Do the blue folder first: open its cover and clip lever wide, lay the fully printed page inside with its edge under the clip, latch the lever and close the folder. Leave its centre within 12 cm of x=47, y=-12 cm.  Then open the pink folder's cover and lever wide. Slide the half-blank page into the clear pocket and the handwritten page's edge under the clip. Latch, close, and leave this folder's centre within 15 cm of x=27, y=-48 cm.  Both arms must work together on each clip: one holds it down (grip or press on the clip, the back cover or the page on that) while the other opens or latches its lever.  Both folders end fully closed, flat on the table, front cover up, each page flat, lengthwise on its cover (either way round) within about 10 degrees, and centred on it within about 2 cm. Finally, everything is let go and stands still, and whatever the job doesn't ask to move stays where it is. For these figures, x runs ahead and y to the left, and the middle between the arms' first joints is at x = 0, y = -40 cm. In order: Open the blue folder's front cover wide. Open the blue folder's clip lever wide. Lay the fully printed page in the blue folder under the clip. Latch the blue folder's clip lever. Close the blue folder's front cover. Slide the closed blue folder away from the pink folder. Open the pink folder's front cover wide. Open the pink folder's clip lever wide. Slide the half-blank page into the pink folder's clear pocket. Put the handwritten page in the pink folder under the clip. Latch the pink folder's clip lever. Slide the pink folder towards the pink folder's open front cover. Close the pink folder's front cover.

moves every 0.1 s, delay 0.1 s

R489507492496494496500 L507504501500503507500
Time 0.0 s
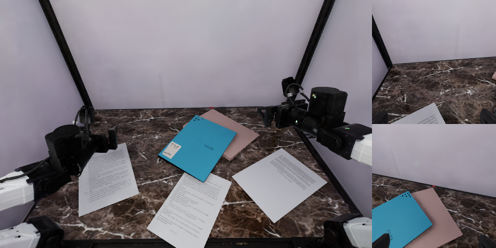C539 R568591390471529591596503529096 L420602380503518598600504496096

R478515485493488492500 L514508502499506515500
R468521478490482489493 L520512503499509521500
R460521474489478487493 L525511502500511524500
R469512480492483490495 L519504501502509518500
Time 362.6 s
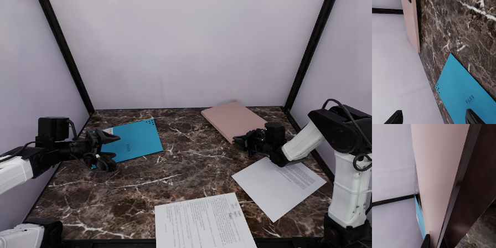C539 R547647407438537569521593469009 L434615369568547557465588469065

R505506503501502496491
R505506503501502496492
R506507503501502496492
R507507503501502496492
R507507503501502496492
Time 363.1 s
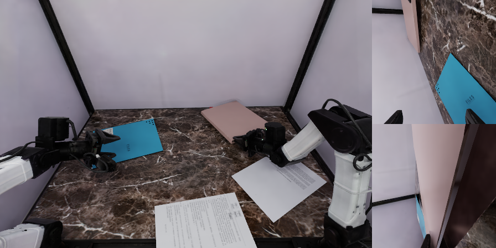C539 R547647407438537569521593469009 L434615369568547557465588469065

R507507503501502496492
R508503498506501490492
R510500493512500484492
R511497488517498478492
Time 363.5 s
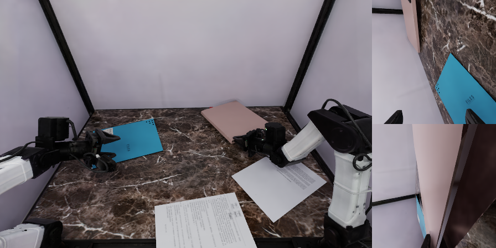C539 R547647407438536569522593471008 L434615369568547557465588469065

R513495485519499475493
R511494484518499475493
R510496485517498475494
R508499488516497475495
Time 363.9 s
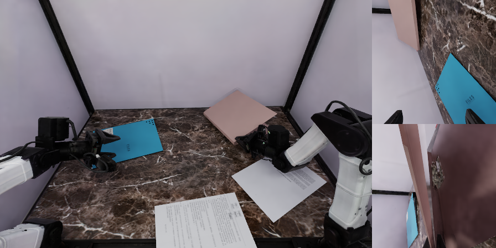C539 R549644404442533574541591492005 L434615369568547556465588469065

R506498490517496476495
R503496492518495476496 L506502507494497496495
R500493494520494477496 L511504515488494491495
R498490495520494477496 L516504523483491487491
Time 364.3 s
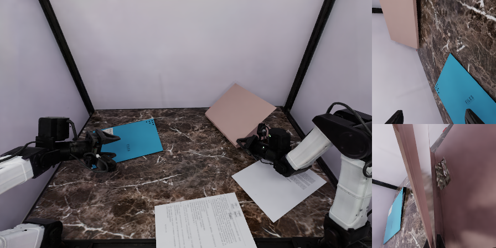C539 R549645401446534577560580507005 L434616370568548556466588466063

R496487496521493477496 L519499528482488485494
R494484497521493476496 L519491533483486484491
R494480497521492475496 L519485535484485484494
R494478497521493475496 L519486537483484484491
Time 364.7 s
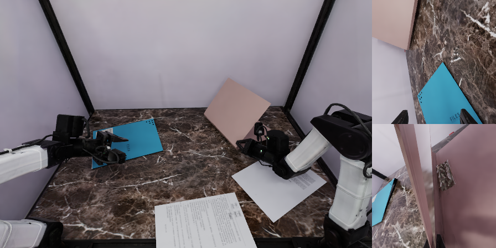C539 R549646400449535578575563521005 L439621375569553550478581445052

R494477497521493475496 L520490537482484484494
R494479497520494474496 L521491536481483484491
R494482496518495473496 L522492537481483484494
R496484493517494475496 L523491538481483485491
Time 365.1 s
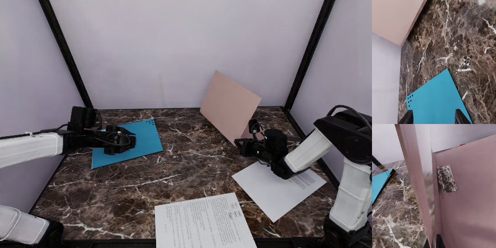C539 R546642400451534580585539536005 L445622384570554547496569428042

R497484491517492477496 L523491539481483485494
R499486486516486482496 L523492539481483485491
R499489481515481486496 L524493538481483485494
R497491478514476489496 L524494538480483485491
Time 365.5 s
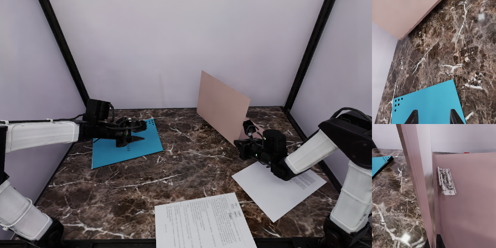C539 R545642397451535580587515547005 L452623395570556545514552416031

R495489477515473492496 L525494538480483486494
R493486479516471496496 L525494538480483486491
R490485477516469499496 L525496537479483487494
R489486480513468501496 L525500534477483487491
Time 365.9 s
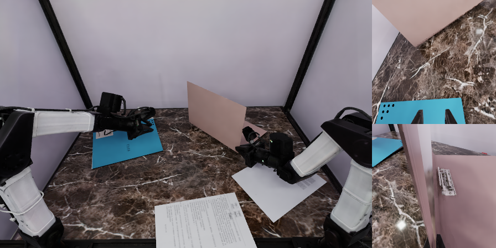C539 R546644391439535571576502565005 L459624406570556544531532411021

R490491482510467502496 L524502533476483487494
R493497489507469503496 L524504532476483488492
R495497497505470504496 L524504532476482488495
R497497506505471505496 L524505531476482489495
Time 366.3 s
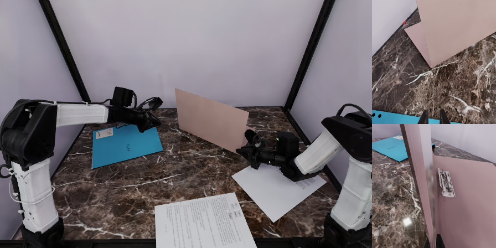C539 R545644388423531556558497581005 L466626416571557542546509412010

R500498508503471505496 L524506530476483489500
R501501507501471505496 L523507529475483489500
R502504504499472505496 L522508529475482489500
R502506502498474505496 L522509527475482490496
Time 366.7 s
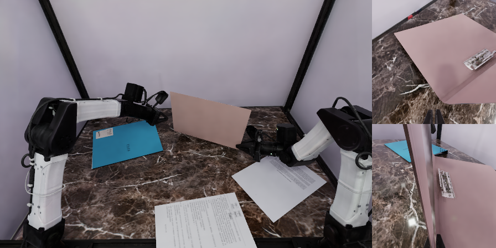C539 R547644395413527541540492591005 L473630427571559540558485420003

R502508499496476505496 L522510524475483490500
R501506493494482505496 L516506515481487493500
R501506492493484505496 L514507513482488494500
R501504491493486506496 L512506511484488495500
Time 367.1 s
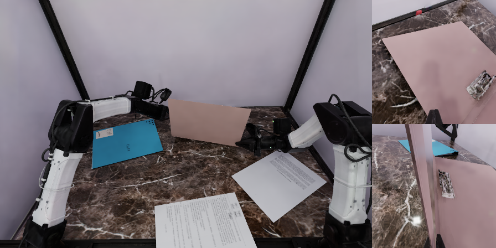C539 R547647400407527527525489596005 L478634434570561537566465434000

R502503495493486506496 L514504514486489494500
R503501494493489507496 L512504509489491496500
R503499490493490507496 L511504506489492497500
R501497486492491507496 L510502506491493497500
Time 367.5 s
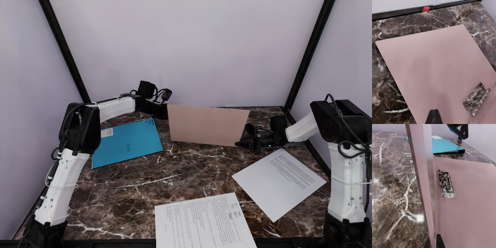C539 R548650403406528520517489598005 L481636438570562536569454445000

R500495487492492508496 L510499507492493497500
R500494488492492508496 L510501506493494498500
R501495488492493508496 L510502506493494498500
R501496489492493508496 L510502506493494498500
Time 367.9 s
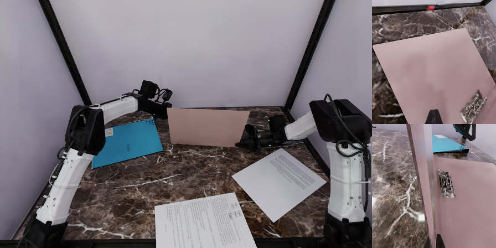C539 R548651403405528516513488598005 L482638440570562535571448452000

R501497488491494508496 L509502504493495498500
R501497488491495508496 L507500502495496499500
R502497488490496508496 L506498500497497500500
R502497488490497507496 L505496499
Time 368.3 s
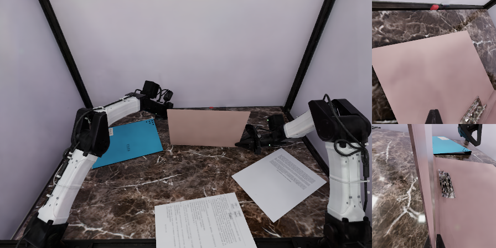C539 R548651403405527513510486599005 L483639442569563534572444458000

R502496488489497507496 L505495500
R502497488489497507496 L506494500
R501497488489497507496 L506494501
R500497490491498505496 L505495501
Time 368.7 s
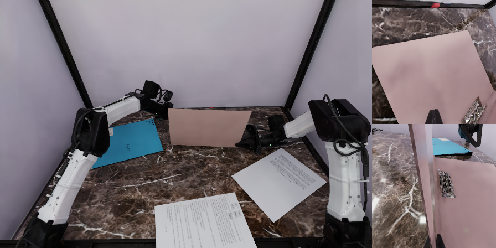C539 R548651402404525512509488599005 L484639442569564534572444459000

R499497491493498504496 L503497501
R499497494496499502496
R499498497 L498503501
R499498499 L498502501
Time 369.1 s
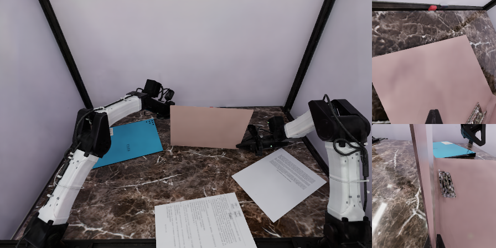C539 R548650400403523509508495600005 L485638441569564535572444459000

L498501501
hold
hold
hold
hold
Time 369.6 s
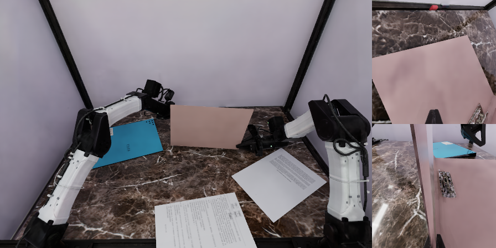C539 R548650400403522509508496600005 L485638442569564535572444459000

hold
hold
L500514500
L500528501
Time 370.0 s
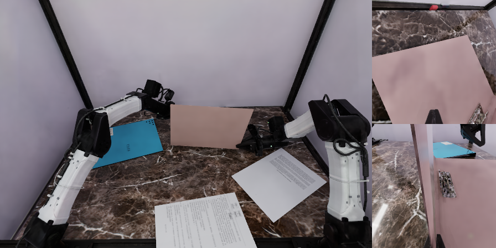C539 R548650400403522509508496600005 L485638442569564535572444459000

L501541501
L502545502
L503539503
L503532504503501498500
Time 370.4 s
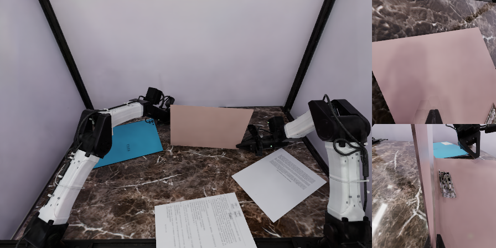C539 R548650400403522509508496600005 L485650441568565533573444461000

L502525502503501498500
L500525498
R499499501502499500514 L497530492
R498499503504498500505 L494533489
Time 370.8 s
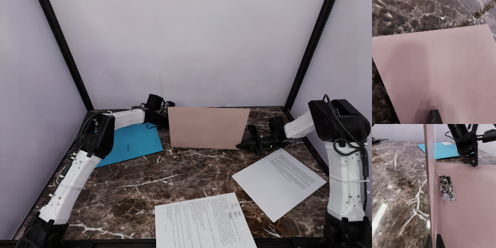C539 R548650400403522509508496600005 L485656442569563535572444459000

R497500504506497499511 L492536486
R497502507508498497500 L489544481496499503500
R496502506508498496513 L489544481493499505500
R495502503508498496509 L490543481491499506500
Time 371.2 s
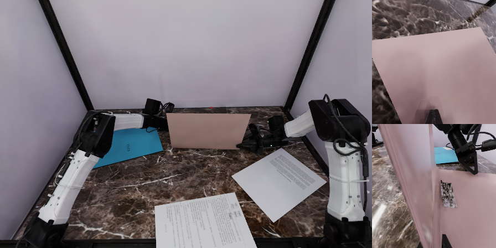C539 R548648400402519507506491599017 L486656442574555539567443452000

R494498497513497492511 L490543481488499507500
R493493494518496488506 L489544480487499508500
R493485488524496484510 L489544480487499508500
R494478485528496481507 L489544480487498508500
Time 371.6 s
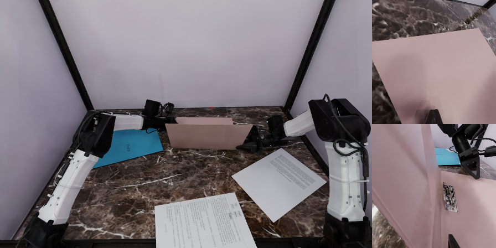C539 R547647398402520506502481598030 L486656442574554540567444451000

R495480481529497479511 L489542481487498508500
R496488480528498478507 L489542481487498508500
R498501480525500476513 L489542481487498508500
R500510481524502475509 L489542481487498508500
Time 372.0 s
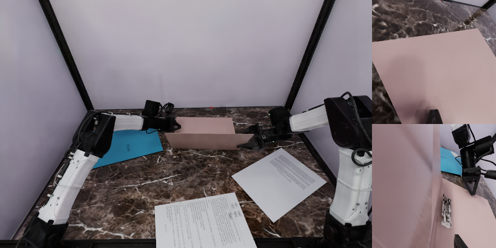C539 R544636392405529508493455589044 L486656442575553540566444451000

R501515484525504474514 L489542480486498508500
R501516487527505474509 L489542481486498509500
R502517491528507475513 L489542481486498509500
R503517496530510476508 L489542481486498509500
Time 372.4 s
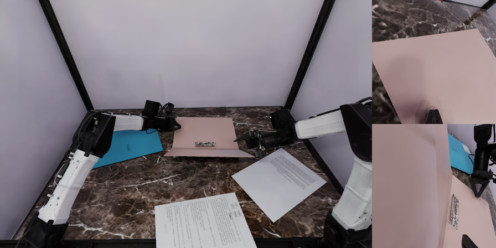C539 R542638382411543514484440578060 L486656442575552540566444450000

R505519499531512478512 L489542480486498509500
R505520501531513479507 L489542481486498509500
R506518506533514481509 L489542481486498509500
R507515511534514484505 L489542481486498509500
